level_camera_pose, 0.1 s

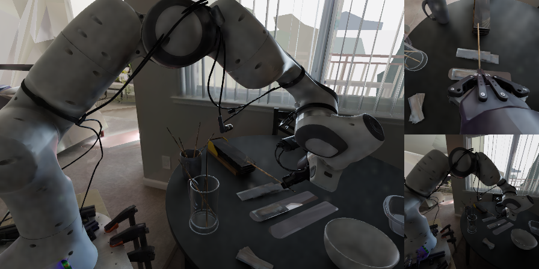R 284 460 654, -28 81 52, 88 -1 48, 5. Camera 562, 0 39 92, 100 -1 0
R571615413472581552588499548005

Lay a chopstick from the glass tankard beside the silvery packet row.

R573618414473581553589500545000
